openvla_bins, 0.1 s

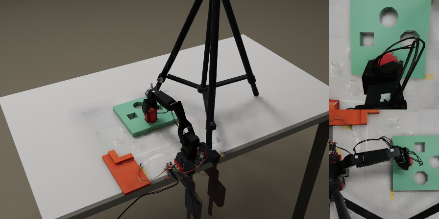R -53 5 1384, -21 61 76, 86 -25 44, 41. Camera 872, 0 -81 -59

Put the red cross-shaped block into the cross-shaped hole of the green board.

128 131 130 128 128 128 0
